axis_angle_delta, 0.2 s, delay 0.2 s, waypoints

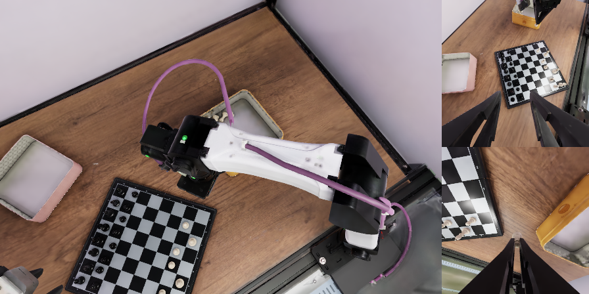R 300 -64 95, -3 -2 -100, 56 -83 0, 7. L 258 272 204, 27 -61 -75, -91 -42 1, 43. Camera 152 -9 750, 29 -19 -94, -52 -86 2

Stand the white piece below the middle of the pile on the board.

right position: -4.7 5.9 1.2; rotation: 0.22 -0.32 0.92 4.2; gripper: 0.0
left position: 0.1 0.0 0.0; rotation: -0.17 -0.95 -0.26 0.3; gripper: 4.3
